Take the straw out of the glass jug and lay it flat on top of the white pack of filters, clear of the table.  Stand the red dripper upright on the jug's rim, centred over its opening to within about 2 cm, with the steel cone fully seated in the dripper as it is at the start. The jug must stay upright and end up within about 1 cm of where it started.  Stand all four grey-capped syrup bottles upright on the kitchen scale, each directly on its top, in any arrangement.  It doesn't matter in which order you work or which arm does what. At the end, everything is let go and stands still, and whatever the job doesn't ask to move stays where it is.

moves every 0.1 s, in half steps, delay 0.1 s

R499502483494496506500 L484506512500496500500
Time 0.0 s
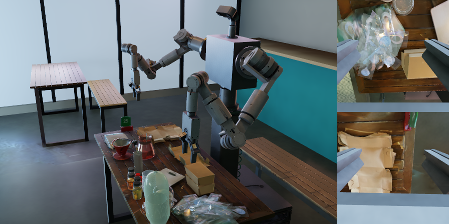C520 R446681802503600501466500594076e471645848 L522678578497600502464497593075e569647566

R498502461485492514500 L461512529500494500500
R500506435474488523500 L435522550500488500493e465490516
R501510414465482531500e554528547 L414530565500482500493e454488525
R506514405461478536500e578534563 L403534572500482500491
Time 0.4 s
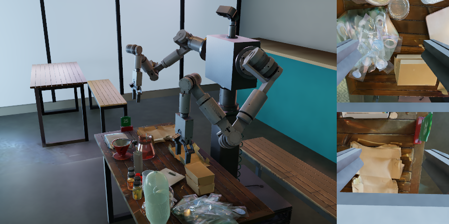C520 R445682792490599487459508591076e477649851 L513682585498600501455498590071e565646569

R509516406459478537500 L399536577502480501500
R514514404459480537500 L399536579502478501493
R518514405459480537500 L396536580500480500495
R525516411457480536500 L397534578500480500492
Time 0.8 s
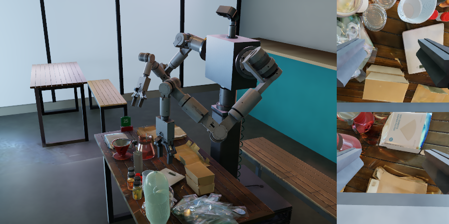C520 R446685770468583454440520577076e501657865 L493691599499600501441498581062e552644581

R532516414455480536500 L396536580500480500500
R542518421457480534500 L396532580499480502493
R546514424455482536500 L396532580499478502500
R556516432455482534500 L398532580500480500493
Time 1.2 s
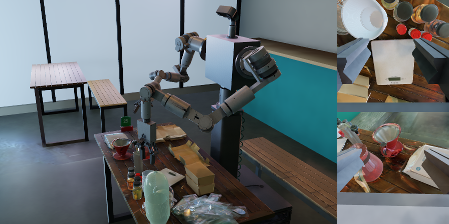C520 R453689752458551425421521558076e530657877 L471700615500600501428500569054e539638597

R562516438455482534500 L401534577500482500495
R556524443457484534500 L419536562499486502495
R548538457455482547500e287478456 L441540546499490502500
R534540454464484541500e373518425 L467536529
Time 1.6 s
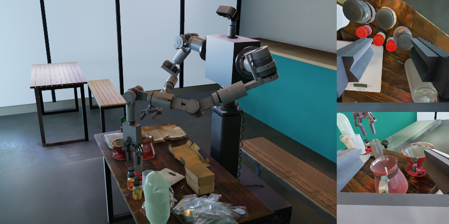C520 R465693737460521411412520544076e514650885 L454710628501600501419501558047e527627613

R524530440476482530500e441540418 L482524515
R502516448492492512500 L491510508
R494512467 L494498506
R495502484 L494496506
